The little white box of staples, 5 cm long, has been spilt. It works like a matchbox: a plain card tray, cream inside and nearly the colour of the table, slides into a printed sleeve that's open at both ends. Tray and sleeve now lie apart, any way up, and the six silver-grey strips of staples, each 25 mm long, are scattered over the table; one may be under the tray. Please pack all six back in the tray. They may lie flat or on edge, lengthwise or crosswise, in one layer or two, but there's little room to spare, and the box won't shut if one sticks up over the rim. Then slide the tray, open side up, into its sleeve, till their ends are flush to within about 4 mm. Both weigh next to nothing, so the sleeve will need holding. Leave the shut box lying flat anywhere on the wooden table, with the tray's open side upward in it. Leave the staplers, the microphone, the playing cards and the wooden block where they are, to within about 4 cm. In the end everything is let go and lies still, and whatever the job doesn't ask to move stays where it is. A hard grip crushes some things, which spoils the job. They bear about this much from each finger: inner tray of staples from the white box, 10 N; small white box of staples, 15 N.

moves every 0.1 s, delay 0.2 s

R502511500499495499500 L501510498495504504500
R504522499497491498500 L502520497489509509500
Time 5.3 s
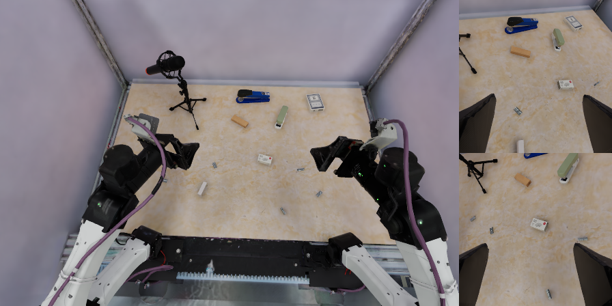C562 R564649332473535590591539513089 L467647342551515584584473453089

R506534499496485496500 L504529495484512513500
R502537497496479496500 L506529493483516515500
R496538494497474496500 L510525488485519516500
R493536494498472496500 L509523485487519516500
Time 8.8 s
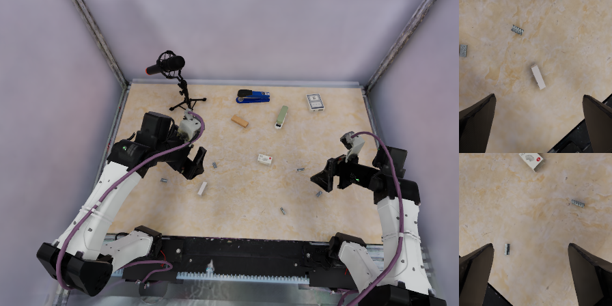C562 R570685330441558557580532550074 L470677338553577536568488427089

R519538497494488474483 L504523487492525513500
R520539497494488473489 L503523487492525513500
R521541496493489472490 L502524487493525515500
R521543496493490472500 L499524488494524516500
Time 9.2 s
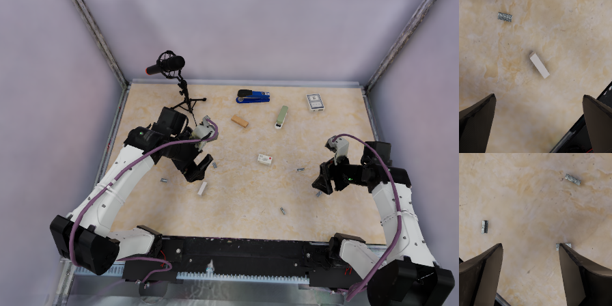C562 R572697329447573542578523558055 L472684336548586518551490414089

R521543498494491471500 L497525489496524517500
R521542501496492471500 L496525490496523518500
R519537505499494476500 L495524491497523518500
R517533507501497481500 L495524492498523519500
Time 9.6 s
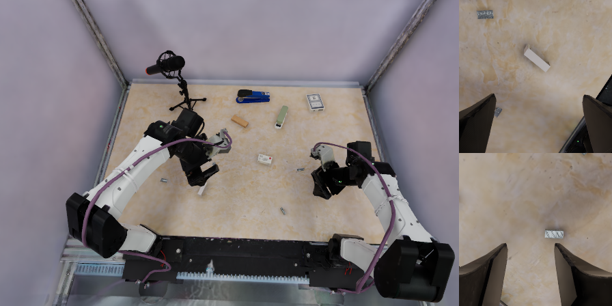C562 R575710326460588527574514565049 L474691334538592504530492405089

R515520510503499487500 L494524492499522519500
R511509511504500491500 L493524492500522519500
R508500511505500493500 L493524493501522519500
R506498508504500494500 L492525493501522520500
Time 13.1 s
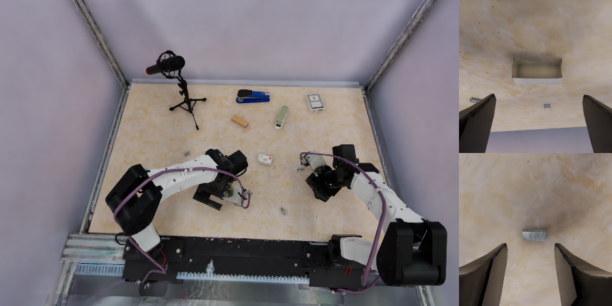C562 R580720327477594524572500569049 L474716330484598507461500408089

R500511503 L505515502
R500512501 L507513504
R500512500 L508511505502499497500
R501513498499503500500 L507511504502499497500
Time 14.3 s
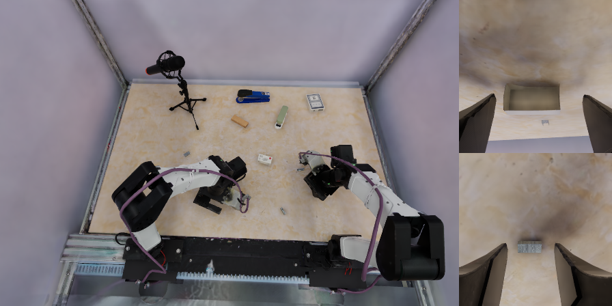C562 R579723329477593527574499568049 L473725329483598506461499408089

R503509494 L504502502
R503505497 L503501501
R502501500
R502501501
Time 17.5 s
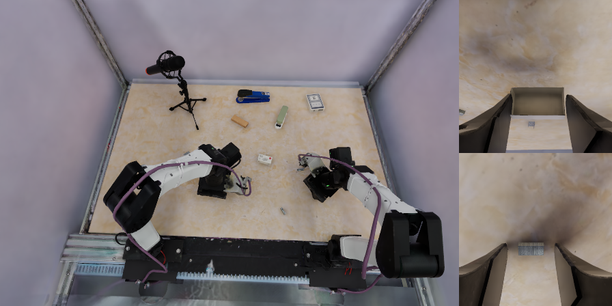C562 R580726328478594525575499567049 L475719331498600500486500401054

L524493507503476477500
L523495506503476477500
L521499504503477478500
L520500505504477479500
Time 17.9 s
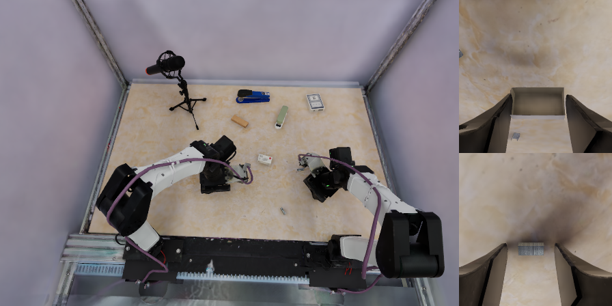C562 R580726328478594525575499567049 L479717332514599502507501400054

L521500506505477479500
L522499508507476478500
L524497510508476478500
L525496510509477478500
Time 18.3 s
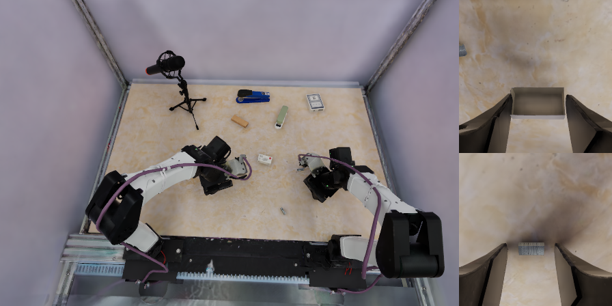C562 R580726328478594525575500567049 L483717332528596510528501404054

L526495512510477479500
L524495513512477479500
L524494514514477480500
L523493515515476481500
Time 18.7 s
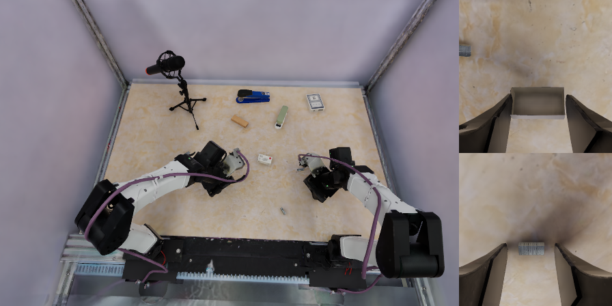C562 R580726328478594525575500567049 L486717333538590522549500413054

L523491517517475482500
L522490519517475482500
L520490520518474483500
L519488520519474483500
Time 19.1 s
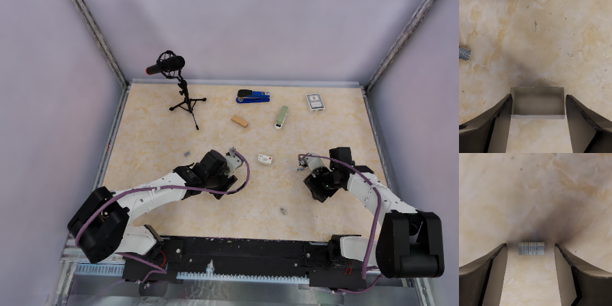C562 R580726328478594525575500567049 L491718333543582538565501424054

L518487520521473483500
L517487520521473484500
L515487521522473485500
L514489521521472486500
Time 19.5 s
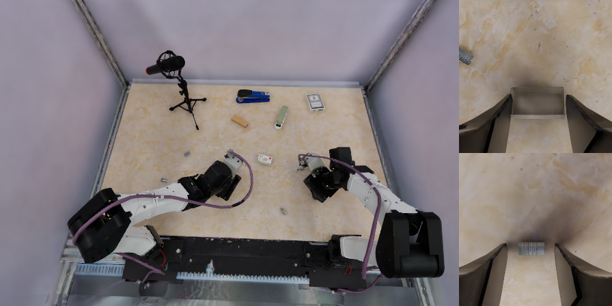C562 R580726328478594525575500567049 L495718335541571557579503439054

L511493519521472487500
L509493517522472488500
L507493516522471489500
L506492516523471489500
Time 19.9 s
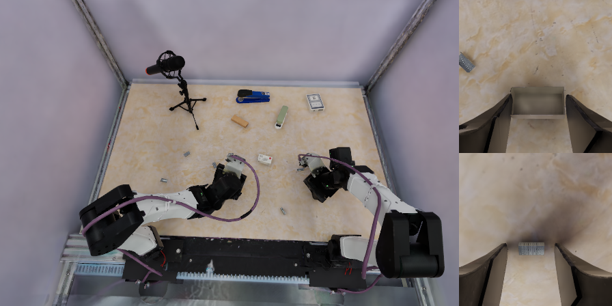C562 R580726328478594525575500567049 L501717338533557575590505457054

L505491516523471489500
L508487517525471489500
L508488515521478488500
L505492511516484489500
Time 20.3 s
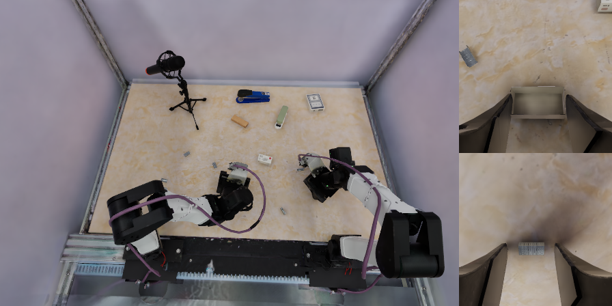C562 R580726328478594525575500567049 L502721340516544589597509478054

L500495508511489491500
L500496507508492492500
L501498505506495493500
L502500504505496494500
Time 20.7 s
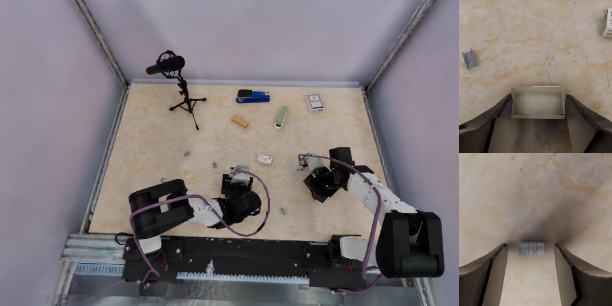C562 R580726328478594525575500567049 L504721342506533594599507491054

L502502503505496494500
L500504502504496495500
L500502502504497496500
L500501501503498497500
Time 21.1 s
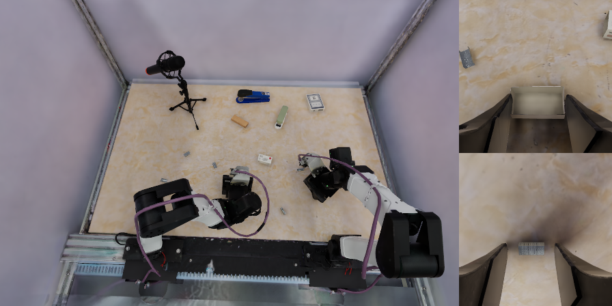C562 R580726328478594525575500567049 L504723343505531595600504493054

L499501501503498498500
L499501500503498498500
L499501500503498498500
L498501500502498498500
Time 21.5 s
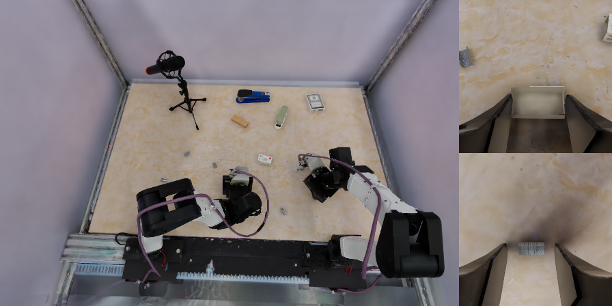C562 R580726328478594525575500567049 L505723343505530595600503494054

L498501500
L498500499
L498500499
L498500499
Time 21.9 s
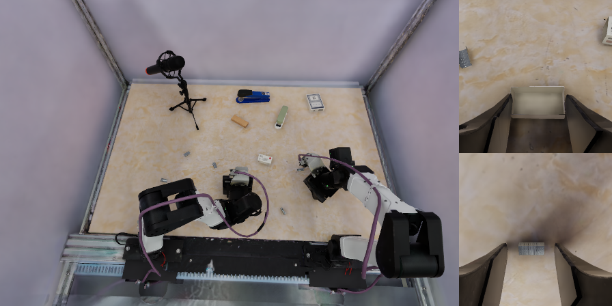C562 R580726328478594525575500567049 L505723344504529596600501495054

L498501499
L498501499
L498501499
hold
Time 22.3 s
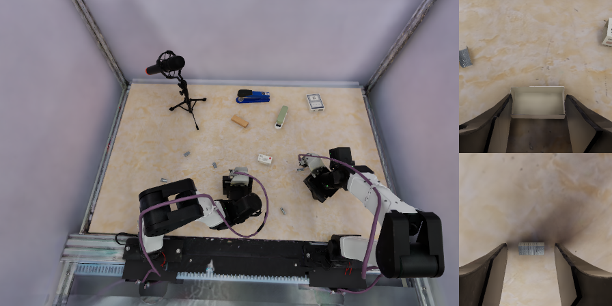C562 R580726328478594525575500567049 L505723343504528596600500496054

hold
hold
R500499500500500500470 L500500500500501501526
R500499500500500500470 L500500500500501501526
R500499500500500500478 L500500500500501501520
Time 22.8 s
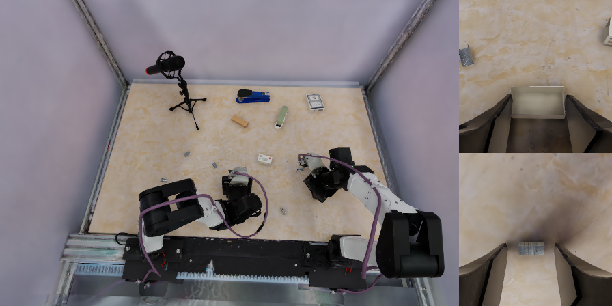C562 R580726328478594525575500567045 L504723343504528596600500496057

hold
hold
hold
R500499501500500500506
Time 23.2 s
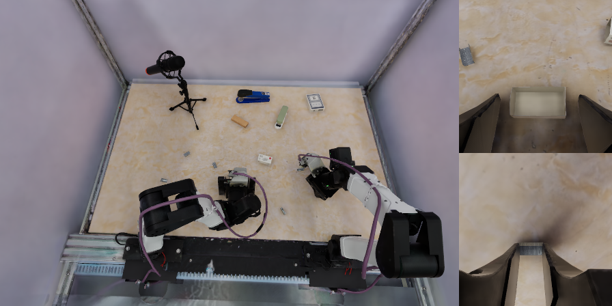C562 R580726328478594525575500567024 L504723343504528596600500496080

R498486501501501500500 L499485501
R497472501501502500500 L497470503499499500500
R483467504501506500500 L485463502493501500495
R470466510502510500500 L474460503488502499495
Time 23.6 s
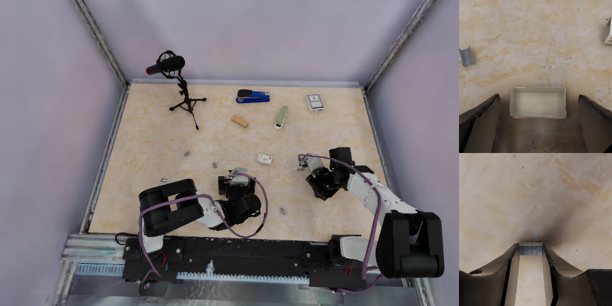C562 R580725327478595524575501567024 L504722343504528596600502496080

R463474509501512500500 L470467502484503499500
R463484507500516499500 L460488500481504502495
R464489509500519499500 L455508495478506504495
R461493512501520499500 L451518492476507505500
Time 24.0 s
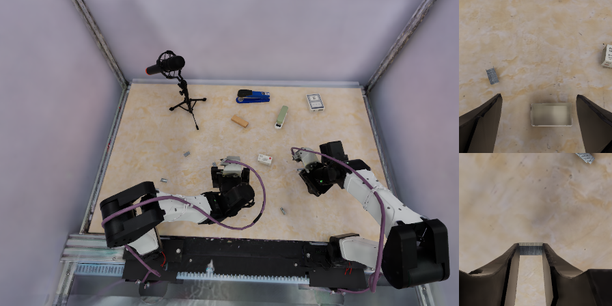C562 R570717329477594526576501564024 L498708345505533594600498495075

R473494513502517499500 L465517491481506504500
R472493517504517499500 L469513491481507503495
R469491521505518500500 L469513491481509502495
R458490523506518500500 L459513491479509502500
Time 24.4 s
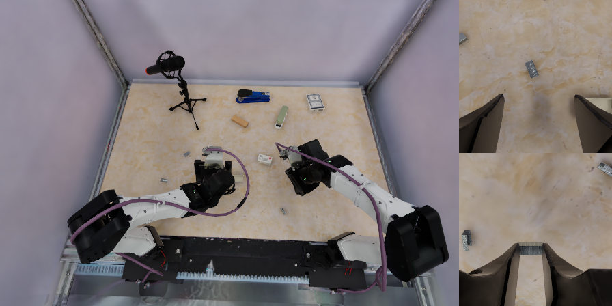C562 R559717328481595523583503555024 L484709346505549587600500494071

R467491520506514500500 L467509493484506501500
R467491520507515500500 L472508490483508501494
R466491520507516500500 L471511489482510502494
R457490522507517500500 L461510490479510502500
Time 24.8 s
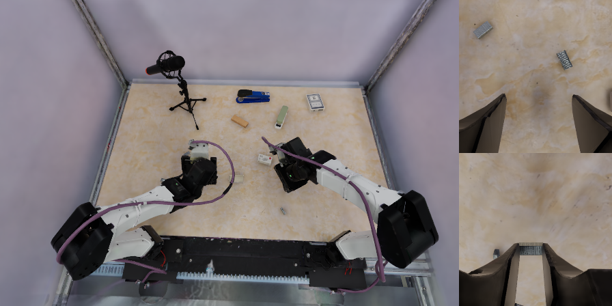C562 R549716330484596525589503546024 L472711347506561579600501492066

R467492519506514501500 L471504493485507500500
R469492518506515500500 L475503491484510500500
R468492517505516500500 L477501492484511499500
R458491518505516500500 L467498496483510499500
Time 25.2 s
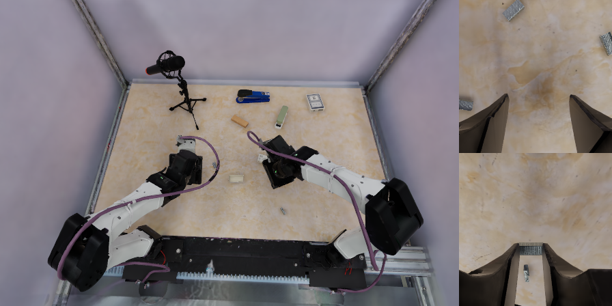C562 R539715333487595527593502537024 L459715345504573568599504490061

R467492514505513500500 L476494500488507498500
R470493513505514499500 L479495498487510498500
R469493513504516498500 L477498496485511498500
R460492515504516498500 L469499497483510498500
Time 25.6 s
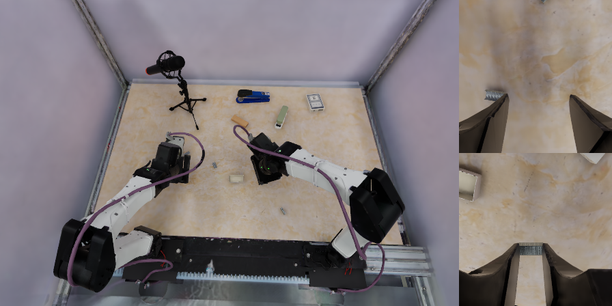C562 R528714336489595529596503527024 L448716345504582557599505486061

R455493515504517499500 L466503498484508499500
R458494512504518498500 L473507497484510499500
R465494512504517498500 L481509496486510498500
R469498511505516498500 L490511498491508497500
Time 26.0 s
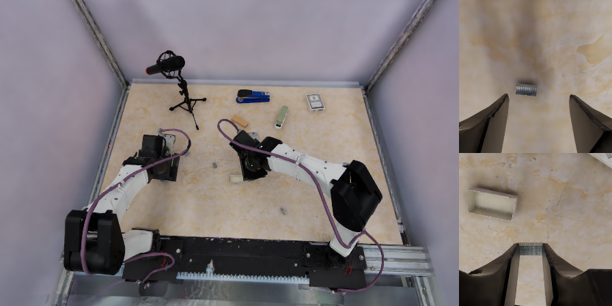C562 R515713339492595530599503516024 L436718345504590543598505482061

R476503510504514497500 L498510500496506496500
R481505509504512497500 L503509502499504496500
R487504509504509497500 L504507503501502495500
R494505507505507498500 L504508502501501495500
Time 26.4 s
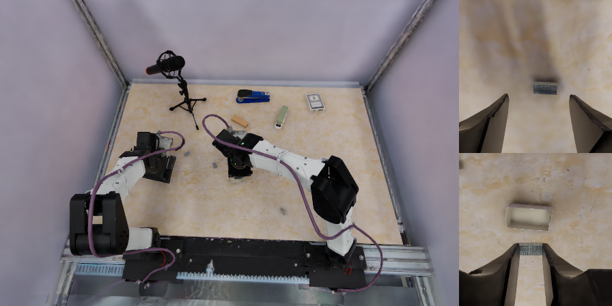C562 R504714341496595530600503504024 L431723344504595532597504475061

R497505507505505498500 L504508501500500495500
R498506508506503498500 L504507501500500496500
R498509508506502498500 L504507501500500496500
R498510507506502498500 L504505500500500496500
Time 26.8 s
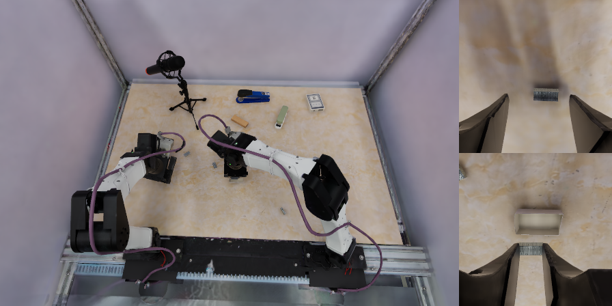C562 R502716342499595530600502499024 L431725344505594533597504474061

R498511507505502498500 L504503500500500496500
R499512506505501498500 L504502500500500496500
R499513506505501498500 L504502499500500496500
R499510506505501498500 L504502499499500496500
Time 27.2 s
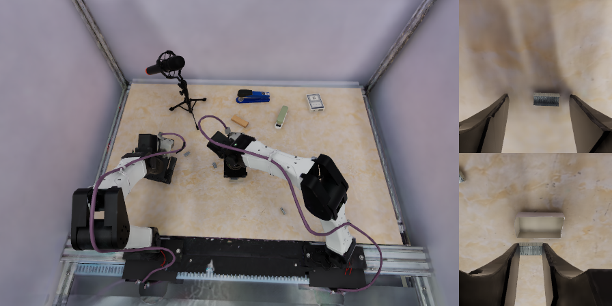C562 R502718342499595530600502498024 L431726344505594533597504474061

R499507507505501498500 L504501499499500496500
R499505507505501498500 L503500499500500497500
R499504506505501498500 L502500500
R499503506505501498500
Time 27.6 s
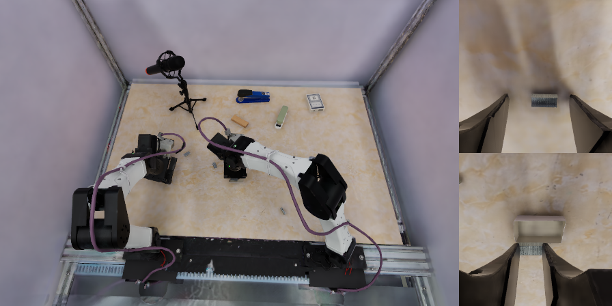C562 R502720342499595530600502498024 L432727344507594533597502474061

R499503506505501498500
R499503506505501499500
R500502504504501499500
R501501503
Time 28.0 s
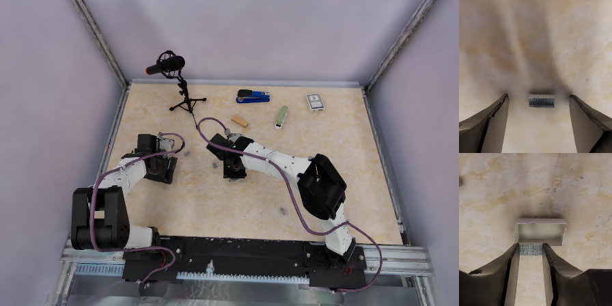C562 R501720343500595532600501498024 L433727344508594533597501474061

hold
hold
hold
hold
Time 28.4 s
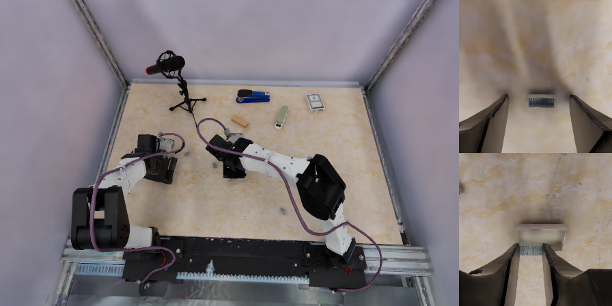C562 R501721344501594535600500497024 L433727344508594533597501474061

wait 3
R499502499
R499504498498500499500
R499504498
R499503498
R499502498
R498499499
R499499499
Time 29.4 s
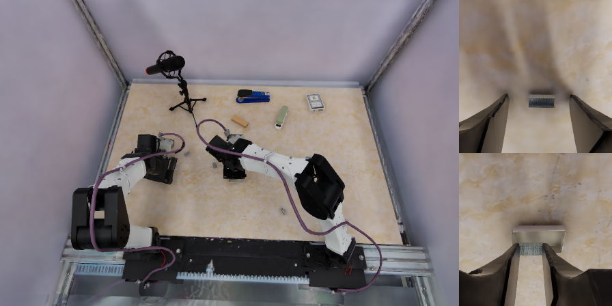C562 R502722343502594534600499497024 L433727344508594533597501474061

R499499499
R498499499
R498499499
R498498499
R498498500
R498498500
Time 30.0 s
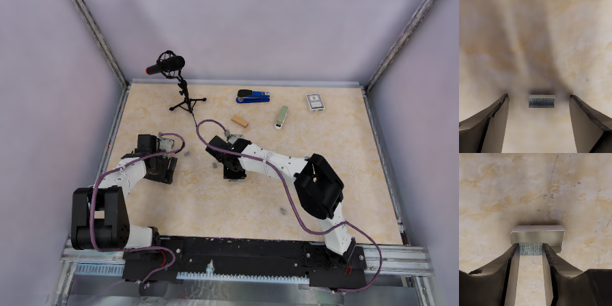C562 R502722343503594534600498497024 L433727344508594533597501474061

R498498500
R498499500
hold
hold
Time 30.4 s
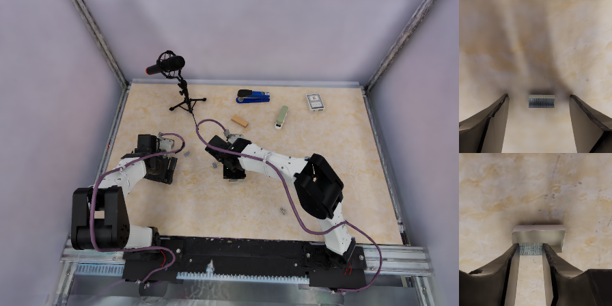C562 R502722343503594534600498497024 L433727344508594533597501474061

hold
R500500500500500501514 L500499500500500500460
R500499500501500500514 L500499500500500500460
R500500500501500500512 L500499500500500500471
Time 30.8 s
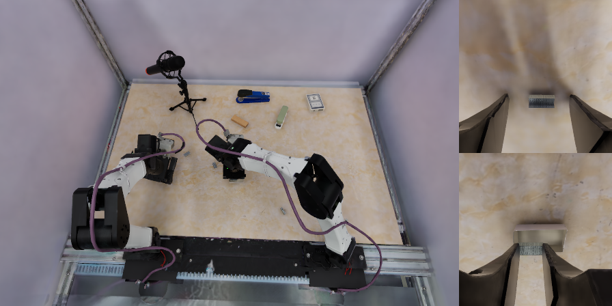C562 R501722343502594533600499497025 L433727344508594533597501474055

hold
hold
hold
L500499500500500500506
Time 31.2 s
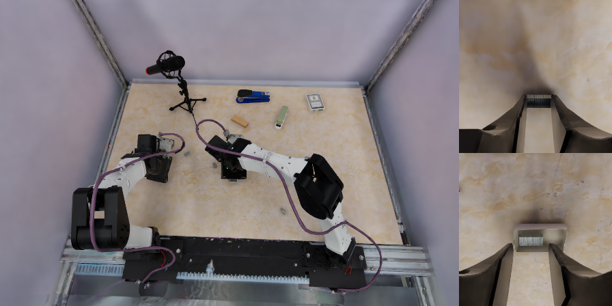C562 R501722343502594533600499497037 L433727344508594533597501474024

R502490500501496500500
R504481499501493500500
R510478496501485500500
R516475492501479500500
R520478488500473500500
R520483488500471501500
R519490489500470501500
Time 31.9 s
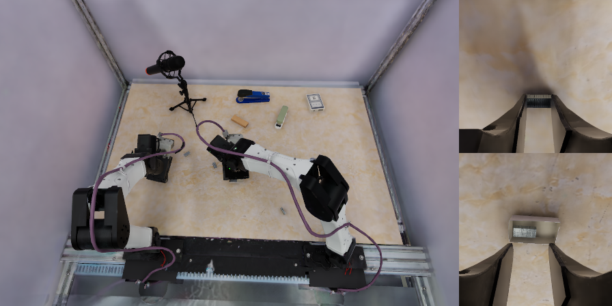C562 R504718341499594534600498509037 L433727344508594533597501474024

R518494489500469501500
R518494490500469502505
R516493491501469503505
R516493491501468503505
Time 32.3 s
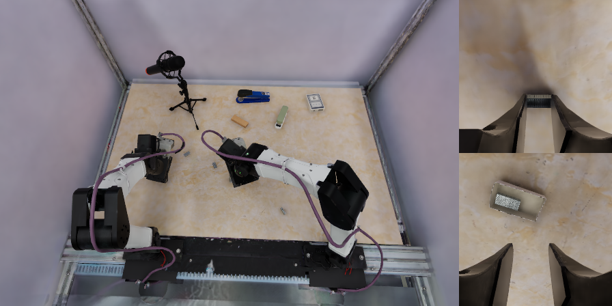C562 R510716335492595531594497535038 L433727344508594533597501474024

R516493490501468503500
R515494490501468503500
R516495490501468503500
R516496489501468503500
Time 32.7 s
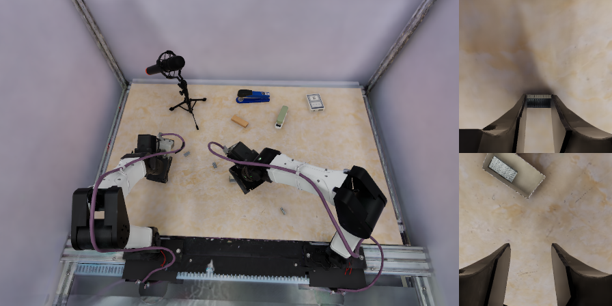C562 R516715331483595526581498559043 L433727344508594533597501474024

R516496489501468503500
R516496488501468503500 L503486500
R516496488500468503500 L505473500
R515497489500470503505 L519467502500499499500
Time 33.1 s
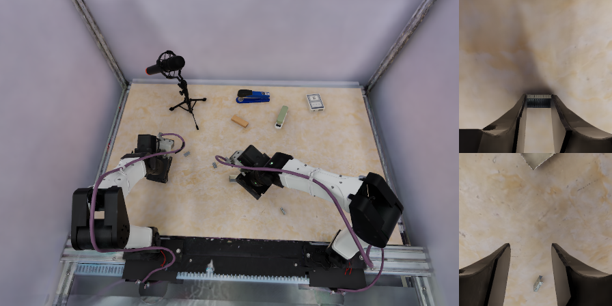C562 R522715327477595521562498579043 L433727344508594533597501474024

R514497489500472503505 L531468504501497499500
R513499488499475502500 L539478500498497499500
R513499487498476502500 L543489495497495499500
R514500487498477501500 L543494497497492500500
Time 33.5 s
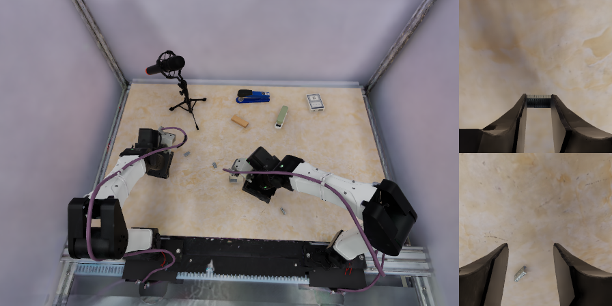C562 R526714324471595515540497592047 L438718345509593535596501474024

R515500486498478501500 L544496499498491500500
R516500485498478501500 L546497502499491500500
R516500484497477501500 L545499503499490500500
R516500484497478501500 L544500503499490500500
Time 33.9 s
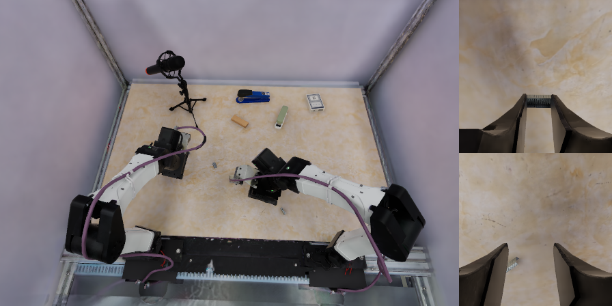C562 R529714321469595510522497598047 L452715343509594534597500475024

R516501484497478501500 L544500503499490500500
R516501483497477501500 L545499504499490500500
R516501483496478501500 L545500503499490501500
R516501482496477501500 L546500503500490501500
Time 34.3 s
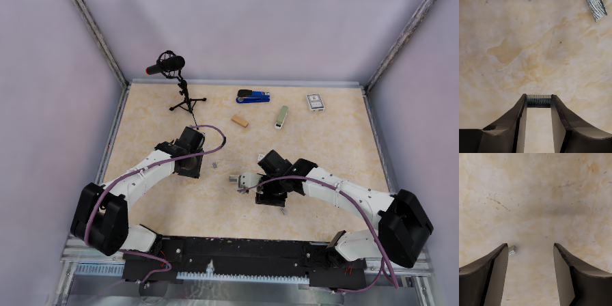C562 R533713318468595505503496600047 L465714343508594533598499479024

R516502481496477501500 L545501502500490501500
R517503481496478500500 L543501502500491501500
R517504481496477501500 L544501502500491502500
R517505481495477501500 L545501501499491502500
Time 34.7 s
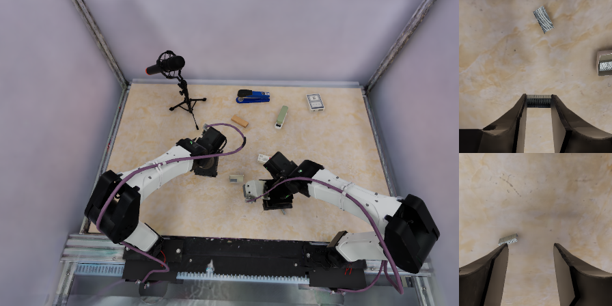C562 R537713316468595499484496599047 L480713343507594534599498484024

R516506481495478501500 L540502500499492502500
R512511482495481501500 L534507500499493502500
R509514484495485501500 L526512499500493503500
R507516486495488501500 L522514499500494503500
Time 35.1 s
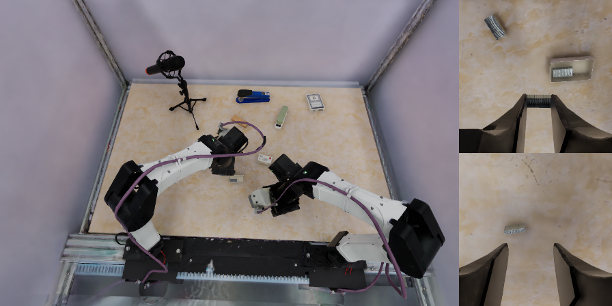C562 R541714313470595493466497594047 L494712343506594534599498489024

R505512489496492502500 L517513499500495503500
R501508493496495503500 L511513500500497502500
R499505494496497503500 L506514502501497502500
R498502495496498503500 L504515501501498502500
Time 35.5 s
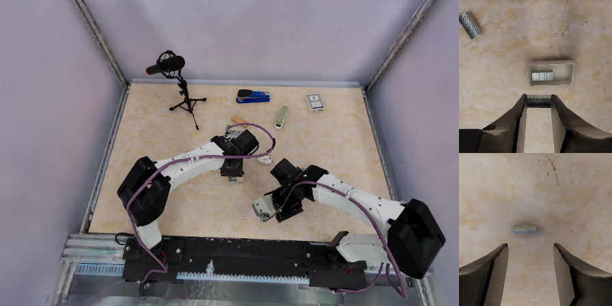C562 R544718310473596489457499590047 L500714343504594533600498493024

R499502494496498503500 L504517502
R499502494496498503500 L503518501
R499503494496498502500 L502520499
R500502495497499501500 L501522498500500503500
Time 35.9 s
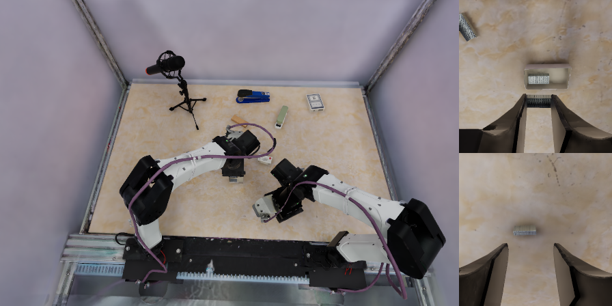C562 R544718310472595488456498590047 L501715343504594534600498495024

R500502496 L500523497500500504500
R501502498 L500520497500500504500
R502501499 L500517497500500503500
L500514497500500503500
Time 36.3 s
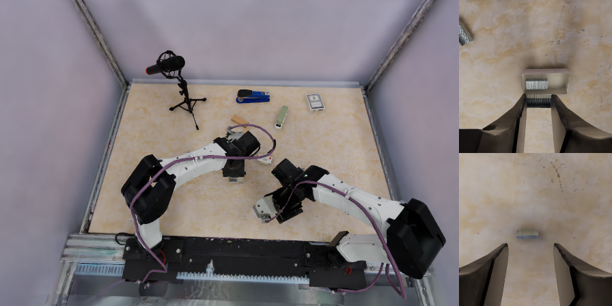C562 R543718309470594485455499589047 L502718344504594534600497495024

L499514497500500503500
L499513496500500503500
L499513496500500503500
L499512496500500503500
